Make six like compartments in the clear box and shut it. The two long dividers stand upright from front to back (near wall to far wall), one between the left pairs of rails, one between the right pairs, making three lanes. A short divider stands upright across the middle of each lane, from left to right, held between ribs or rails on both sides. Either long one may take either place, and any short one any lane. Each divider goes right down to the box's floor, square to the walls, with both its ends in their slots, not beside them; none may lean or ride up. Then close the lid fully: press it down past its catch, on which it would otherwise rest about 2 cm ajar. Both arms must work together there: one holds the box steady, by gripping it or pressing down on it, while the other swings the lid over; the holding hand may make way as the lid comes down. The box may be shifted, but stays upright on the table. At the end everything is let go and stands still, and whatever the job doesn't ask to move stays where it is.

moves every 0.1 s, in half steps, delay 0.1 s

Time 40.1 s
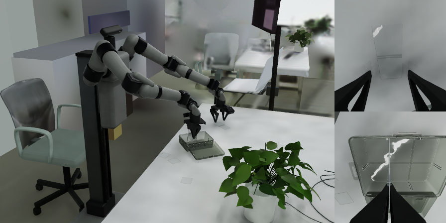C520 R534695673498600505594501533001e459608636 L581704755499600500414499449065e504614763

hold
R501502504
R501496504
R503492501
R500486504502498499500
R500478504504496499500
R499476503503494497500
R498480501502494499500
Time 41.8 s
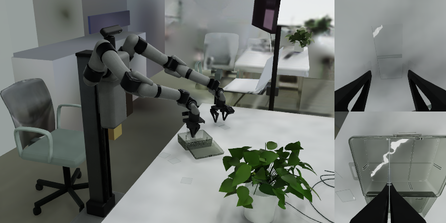C520 R532694672496600506593501536001e458606635 L581704755499600500414499449065e504614763

R505500509
R507498508
R505498509
R505498509
R507498508
R505498507
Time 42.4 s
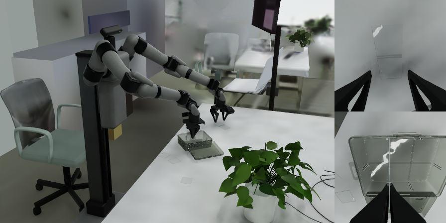C520 R532694672497600506593501536001e458607635 L581704755499600500414499449065e504614763

R503498503
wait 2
R502494499
R502492499
R499486498502498499500
R497478499
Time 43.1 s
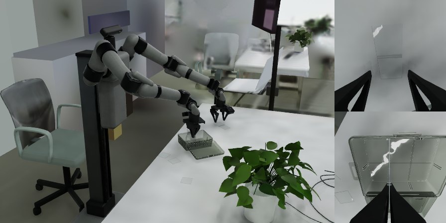C520 R533694673497600506593500537001e458607635 L581704755499600500414499449065e504614763

R498474501501496497500
R499476496
R497484497502498499500
R497490499
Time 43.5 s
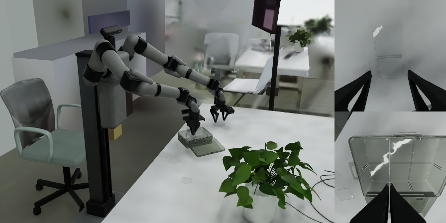C520 R533690673499600507592498539001e457605634 L581704755499600500414499449065e504614763

R497498499
R497502499
R499506498
R499512498
R498512501
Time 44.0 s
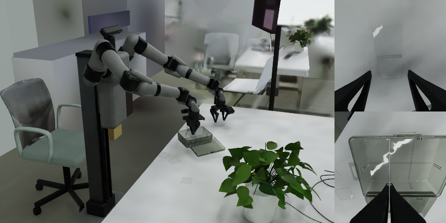C520 R533690674499600508592498540001e457605634 L581704755499600500414499449065e504614763

R499514496
R499510496
R497506499
hold
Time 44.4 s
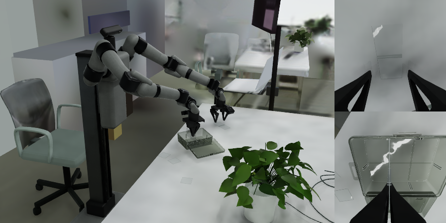C520 R532692673499600508592498539001e457606634 L581704755499600500414499449065e504614763

hold
R498506501
R498510501
R498510501
R498512501
R498512501
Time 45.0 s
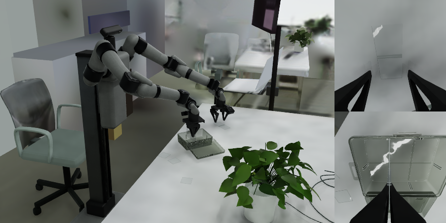C520 R533693673499600508592498539001e457607634 L581704755499600500414499449065e504614763

R498514501
R498512501
R497512499
R497510499
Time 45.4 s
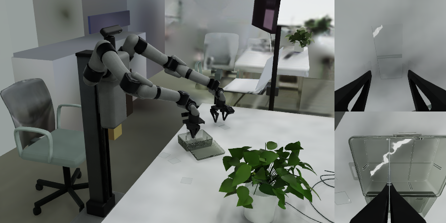C520 R533695673499600508592498539001e457608635 L581704755499600500414499449065e504614763

R497510499
R497512499
R500500500
R500500500
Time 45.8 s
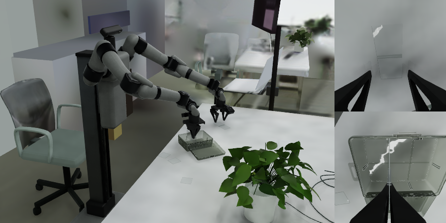C520 R533695673500600508592497540001e457608635 L581704755499600500414499449065e504614763

hold
R497502499
R496504500498500501500
R496506500
R496506500497498499500
R494508500
R493510498496496500500
R490512497
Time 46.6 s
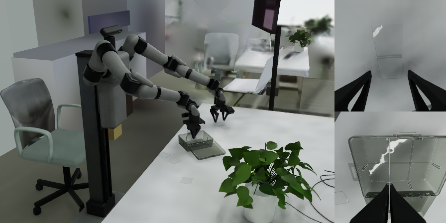C520 R534695673500600507591497540001e457608635 L581704755499600500414499449065e504614763

R490512497
R488514496498496501500
R488514496
R489512498
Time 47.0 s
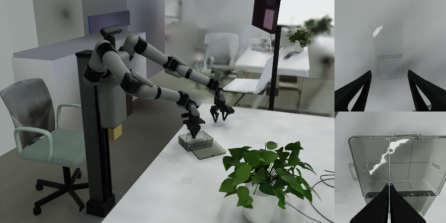C520 R534695673501600506591497542001e458608635 L581704755499600500414499449065e504614763

R489512500
R489512500
R489512500
R489512500
R490512502
R490512502
R489512500
R491508499 L500480500500500500460
R496506500497500499500 L500462500500500500460
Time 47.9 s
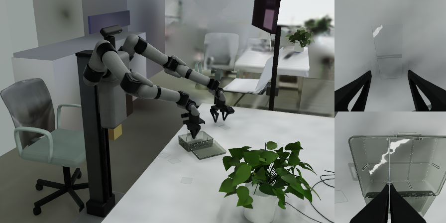C520 R534695673501600506591496542001e458608635 L581704755499600500414499450058e504613763

R494506500 L504422499499500498460
R494506502496500500500 L506390511499498498470
R494506502 L491402482497500503486
R496506500 L475428450494500507500
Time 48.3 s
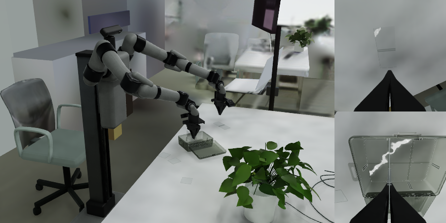C520 R534695673502600504590496543001e458607635 L580689753499600500413499450000e504607768

R494506496 L454474417490502514500
R494506496 L445500399489504517500
R495506498 L445508397489504517500
R496504500 L444506395488506515500
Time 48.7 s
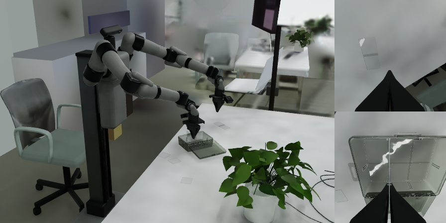C520 R533696673502600504590496543001e458607635 L573683739491599494414489451000e504602767

R495504498 L442506396488506515500
R495506498 L443508397489504517500
R496504500 L443510397489504517500
R496504500 L441508394487504517500
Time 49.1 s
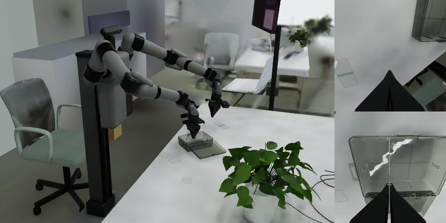C520 R533696673502600504590496543001e458607635 L561684716480597487414476456000e505605760

R496504500 L440508396487504517500
R496504500 L443508397488502515500
R496504500 L446534405492502512500
R496504500 L451560414495502508500
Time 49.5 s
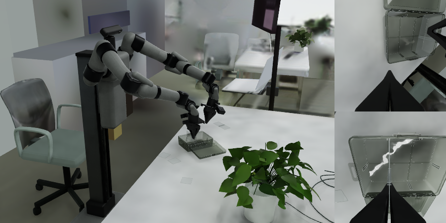C520 R533696673502600504590496543001e458607635 L551686696470593480416464460000e504610750

R496504500 L458578443
R496504500 L465578462
R496504500 L476564477
R497504499 L480554486
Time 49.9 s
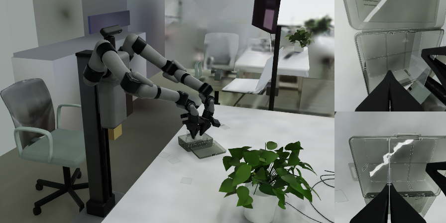C520 R533696673502600503590496543001e458607635 L544701687468592479417462460000e503617743

R497504499 L485538488
R497504499 L490522491
R498502501 L495510493
R498502501 L498504494
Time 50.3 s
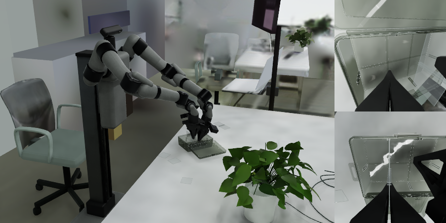C520 R533696673502600503590497543001e458607635 L542706686467592479417462460000e502621741

R498502501 L503500497
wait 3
R498502501
R498502501
L500506500
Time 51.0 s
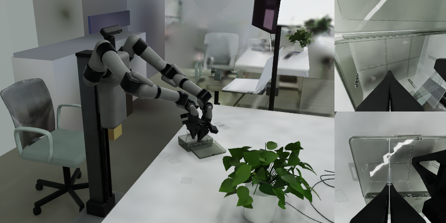C520 R533696673502600503590497543001e458607635 L542706686468592479417462460000e502621741

L497512499
L493514498
L492516496
L494518496
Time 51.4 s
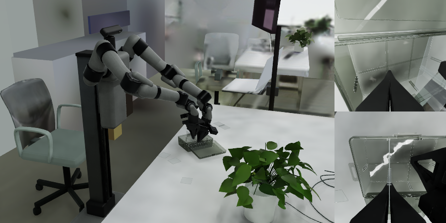C520 R533696673502600503590497543001e458607635 L541708685468592479416462460000e501622741

L494514496
L492512496
L493512498
L493514498
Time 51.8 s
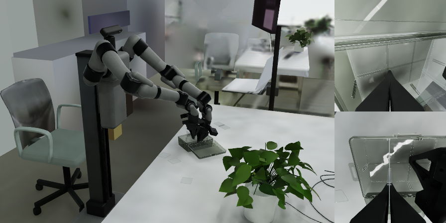C520 R533696673502600503590497543001e458607635 L541709685468592479417462460000e501623740

R496502501 L490516497
L490516497
L489516500
R499502503 L489518500
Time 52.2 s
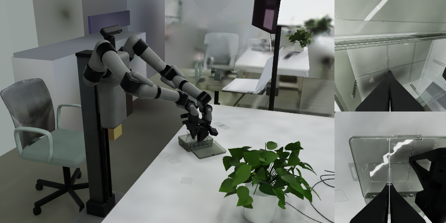C520 R533696673502600503590497543001e458607635 L542709684468592479417462460000e501623739

L489516500
R497502503 L489518500
R496502501 L489518500
L489518498
L489520498
R499502503 L487520499
R499502503 L487520500
R497502503 L487520500
R497502503 L487520500
L487520500
L487522500
L487522500
R496500501 L487520500
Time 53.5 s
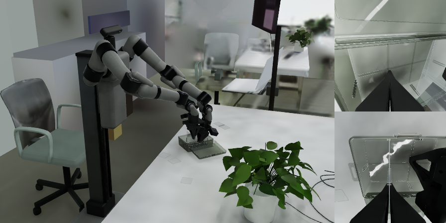C520 R533696672503600503591497542001e458607635 L542709684469593479417462459000e501623739

R496496501503500501500 L487520500
R499494503505500502500 L487520500
R500490504507498502500 L487520500
R500488504508498504500 L487520500
R500486506507498502500 L488518502
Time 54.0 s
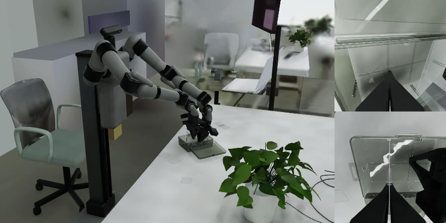C520 R533696673501600505590497543001e457607635 L542709684469592478417462460000e501623739

R507482502 L483528500e495512498
R511478496502500499500 L484526504
R511476496 L486526507
R510476498 L486526507
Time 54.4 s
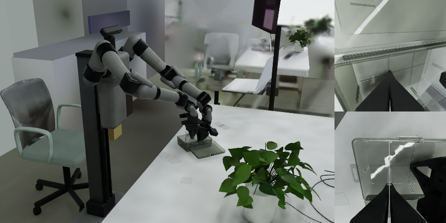C520 R531696674499600507590497543001e457608635 L542709683469592478416462460000e501623739

R511480500 L486526507
R508482499 L486526509
R508482499 L486526509
R510482498 L486524507
R511480500 L486526509
R509484501 L486526509
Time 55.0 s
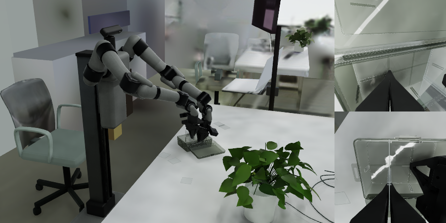C520 R531695673499600508590498543001e457607634 L542709683469592478416462460000e501623739

R508490499 L486524509
R504494499 L486524509
L486526509
L486526509
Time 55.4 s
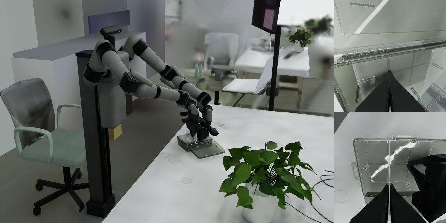C520 R532694674500600508590497544001e457607634 L542709683469592478416462460000e501623739

L485526510
L485526512
L485526510
L491506516503500503540
L499486522503500503540
R500496500501502504500 L518442536503500503540
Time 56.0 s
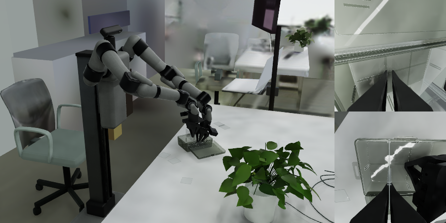C520 R532693673500600508590497543001e457606634 L540708681468592478415462463029e502621740

R500492500501502508500 L541406559503498501537
R499488498 L557396579503496497523
R500488496 L555410591504498494510
R499492498 L551458614510496492500
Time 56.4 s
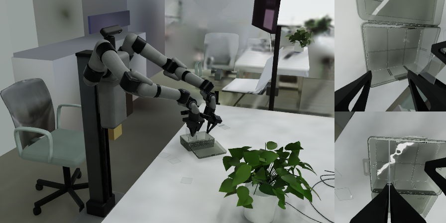C520 R532692673496600508591500542001e457606634 L549692692470593479415464461064e504613748

R500496500 L553492625513494489500
R499502503 L553508627514494486500
R499506503 L554508623513494484500
R499508503 L555506620513496484500
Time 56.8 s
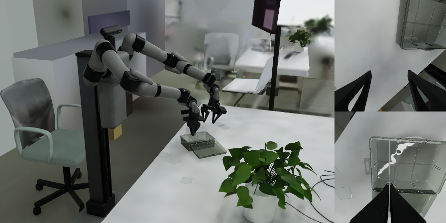C520 R532691673496600508591500542001e457605634 L561689718480597486414476455065e504608761

R500510500 L554506623516496486500
R500510500 L555508625516494486500
R498512501 L555506625513494484500
R499514498 L550522618513496484500
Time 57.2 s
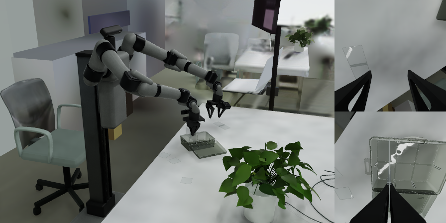C520 R532691673496600508591500542001e457606634 L571690738490599494413488452065e504607767

R499514496 L548538612512494487500
R499510498 L522570566507496495500
R500508500 L503590525
R500506500 L489578483
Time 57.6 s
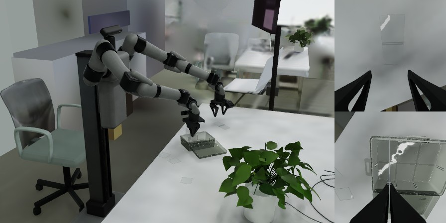C520 R532692672496600508591500542001e457606634 L580701760499600502415500447065e504611767

R501508502 L488552474
R501508502 L500518494
R501504502
L500498504
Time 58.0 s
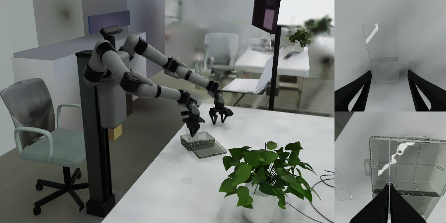C520 R532693672496600508591501542001e457606634 L579707755498600500414498450065e504616763

hold
L500500504
hold
hold
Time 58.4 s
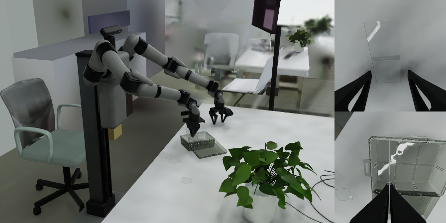C520 R532693672496600508591500542001e457606635 L579707755498600500414498449065e504616763

hold
R504498500
R508496504499502498500
R503496503
R506494504
R510494503500506500500
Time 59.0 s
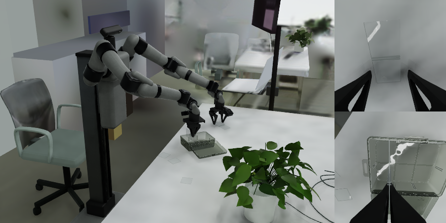C520 R532693673496600508591500542001e458606635 L579707755498600500414498449065e504616763

R511494507
R510492503
R507494502500504500500
R510496503500506500500
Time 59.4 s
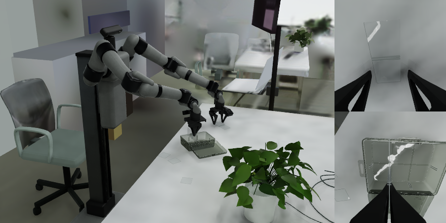C520 R534692674497600508591499541001e459607636 L579707755498600500414498449065e504616763

R507498502
R502502499
R499508498
R499510498
